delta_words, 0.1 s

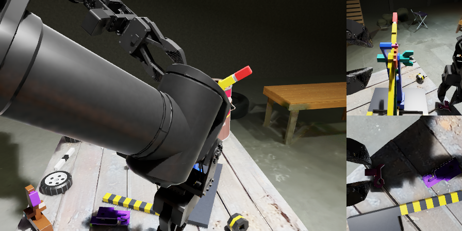R -7 444 356, -13 99 9, 51 -1 86, 30. L 13 167 601, 71 63 -31, -60 77 20, 39. Camera 467, 0 41 91, 100 0 0

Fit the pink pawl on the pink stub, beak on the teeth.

R left 1 down 3 tipaway 0 open 1 L right 0 tipaway 0 open 1
